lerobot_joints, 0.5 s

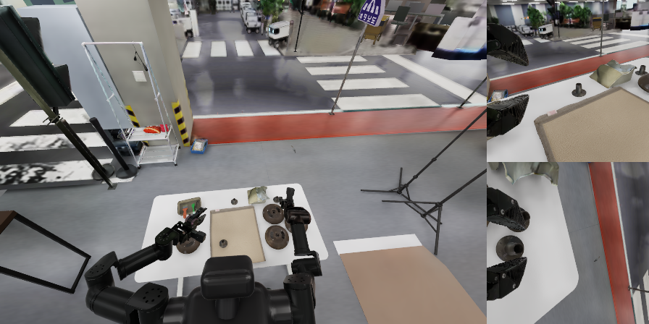R joints -33 -23 6 -72 -36 47 -18, 676 -394 87, 75 -17 -64, -23 -97 -1, 41. L joints -57 69 -85 -119 -21 23 -6, 545 168 181, 77 -45 -45, -39 23 -89, 45. Camera -67 -39 1278, 69 -4 -73, -5 -100 0
{"right_j1.pos": -32.9, "right_j2.pos": -23.4, "right_j3.pos": 5.7, "right_j4.pos": -72.4, "right_j5.pos": -36.0, "right_j6.pos": 47.4, "right_j7.pos": -18.1, "right_grip.pos": 44, "left_j1.pos": -57.0, "left_j2.pos": 69.0, "left_j3.pos": -85.3, "left_j4.pos": -118.6, "left_j5.pos": -20.7, "left_j6.pos": 22.5, "left_j7.pos": -6.2, "left_grip.pos": 48}

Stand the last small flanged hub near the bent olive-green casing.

{"right_j1.pos": -15.6, "right_j2.pos": -27.2, "right_j3.pos": 6.1, "right_j4.pos": -102.4, "right_j5.pos": -42.5, "right_j6.pos": 56.9, "right_j7.pos": -18.8, "right_grip.pos": 44, "left_j1.pos": -57.0, "left_j2.pos": 69.0, "left_j3.pos": -85.3, "left_j4.pos": -118.6, "left_j5.pos": -20.7, "left_j6.pos": 22.5, "left_j7.pos": -6.2, "left_grip.pos": 49}
